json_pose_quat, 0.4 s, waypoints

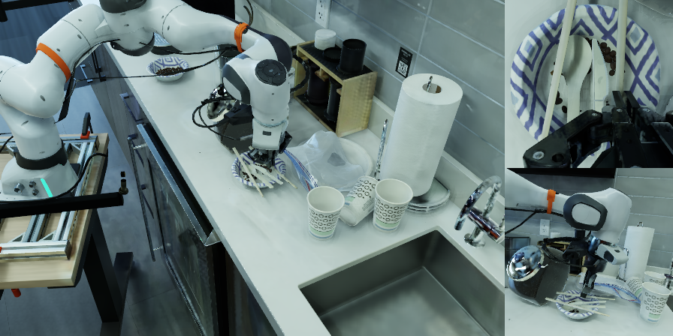R 622 -64 53, 4 25 -97, 85 50 17, 7. Camera 506 -1091 921, 5 76 -65, 100 -6 0
{"arm": {"position": [0.622, -0.064, 0.053], "rotation": [0.045, -0.485, -0.865, -0.121], "gripper": 0.007}}

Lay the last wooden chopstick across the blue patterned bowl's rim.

{"arm": {"position": [0.623, -0.063, 0.056], "rotation": [0.045, -0.483, -0.865, -0.126], "gripper": 0.000}}
